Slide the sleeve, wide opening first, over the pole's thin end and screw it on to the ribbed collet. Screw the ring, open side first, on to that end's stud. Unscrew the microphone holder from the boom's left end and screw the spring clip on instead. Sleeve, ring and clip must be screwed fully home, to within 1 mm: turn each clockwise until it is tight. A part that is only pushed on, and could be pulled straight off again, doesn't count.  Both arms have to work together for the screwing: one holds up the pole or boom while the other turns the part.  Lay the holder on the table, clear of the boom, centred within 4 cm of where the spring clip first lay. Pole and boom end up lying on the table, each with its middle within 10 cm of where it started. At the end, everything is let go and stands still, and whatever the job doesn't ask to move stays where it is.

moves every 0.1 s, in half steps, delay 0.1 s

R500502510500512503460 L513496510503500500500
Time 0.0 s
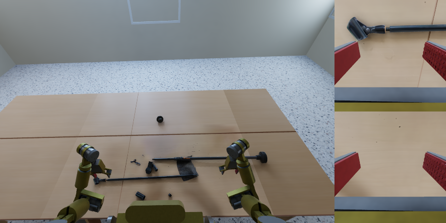C545 R596775372502600499600498503085e607745328 L380775368500600498600500502085e371746325

R500504523502526507461 L523492520506500499500
R503508545503550515471 L545486540510500500500
R502512562504572521491e494494505 L566478558514500501500
R503516575500588526507e486490512 L583472569517502501500
R505518585497596530500 L594470578520502500500e536470535
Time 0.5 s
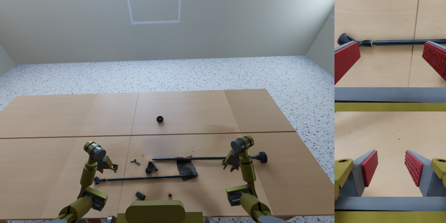C545 R597778383490599503590511458042e606744329 L392772378500600507600499502085e376743329

R501516584493592532500 L591470578520502500500e533468533
R500514578490586533500 L583470572519502502500
R502514572486580532500 L578472565516502502500
R500512568486574532500 L575474563514502501500
R499506550490550523500 L553480546513500500500
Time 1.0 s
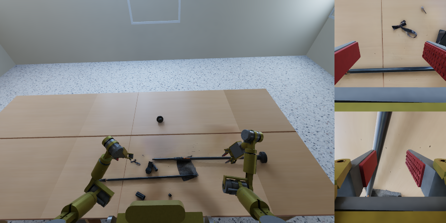C545 R598782405467594513521520404044e600738334 L416766398500597524600500501085e386736336

R498504529492528514500 L529486528507500500500
R499502514497514508500 L513492513e495486509
R499500504 L502494504e488492506
L496496502
L499496502
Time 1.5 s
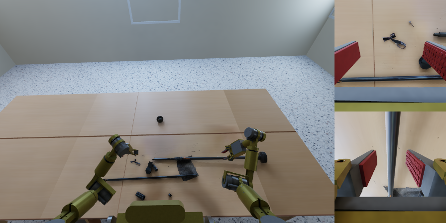C545 R598783410462591516500517401044e599735337 L423763403500596528600500502085e389733338

L499498502
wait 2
L505502484497500500500
L512506469
L526512437491500498500
L536518407486502499500
L547524387483502499500e529528479
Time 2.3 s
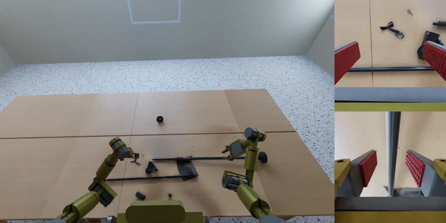C545 R598783410462591516500517401044e599735337 L426765393499597524600500502085e393736336

L552526373483500499500e530530475
L548526375483502499500
L549526381483502499500
L547522390484502498500
L543520395484502498500e526522472
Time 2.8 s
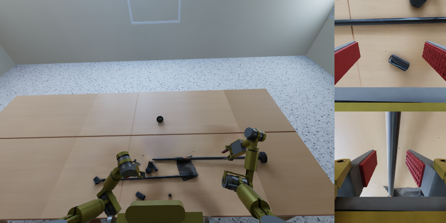C545 R598783410462591516500517401044e599735337 L438771360500600507600500502085e404744328

L530516425490500500500e502510491
L515510458494502501500
L507504480
L504500495
hold
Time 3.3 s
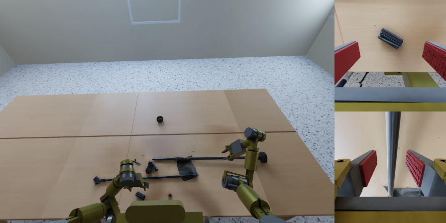C545 R598783410462591516500517401044e599735337 L444774346500600500600500502085e407747324

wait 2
L500502500500514500469
L501504498499526502469
L503508500498552503478
L506512499496578505500e437460552
L503514500495592506507e432448562
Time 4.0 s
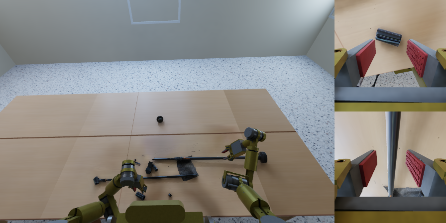C545 R598783410462591516500517401044e599735337 L446776344499600498595500469049e404745327

L498514503494602508500
L502514501491598505500
L504512501490594503500
L504514501490598503500
L504514501488604503500e512490507
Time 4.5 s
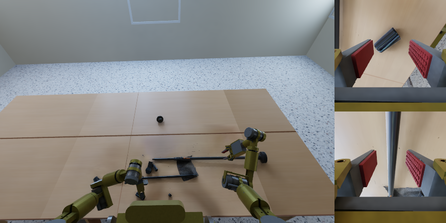C545 R598783410462591516500517401044e599735337 L448780344492600495527497404052e394734338

L506512499486592502500e522502497
L509512495487580500500
L504508498492556501500
L502504501494532501500e516512489
L502502501497516500500e517520485
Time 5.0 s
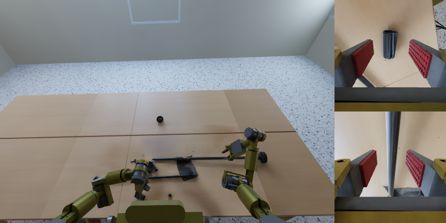C545 R598783410462591516500517401044e599735337 L448783344486599493455487412052e396731340

L502502497
hold
hold
R497506500 L499508502498498496500
R494512501 L497516500496498492500
R489528501 L493534500491498485500e468544470
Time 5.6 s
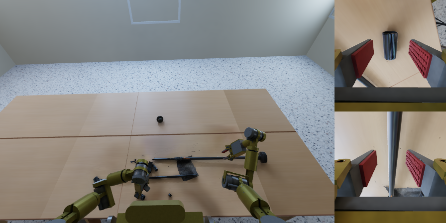C545 R598784411462591516499518402044e599735336 L449784344487599491451486414052e396735337

R482540504500500497500 L490550500489496481500e457558457
R479546504 L491554495491496483500
R479546504 L491552495493498490500
R485536503 L492542494496498495500e491536465
R488528503 L496532495e508534466
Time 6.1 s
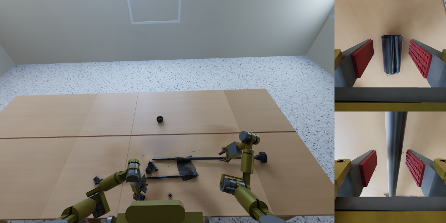C545 R594794413462591517499518402044e596739334 L447796343501599484451486414052e387744330

R492518501 L503520492
R496508499 L501508496
R497502500500500500460 L500502500500500500460
R497502500500502500460 L500502500500500500460e510506493
R500502500500500500469 L500500500500500500460e510506493
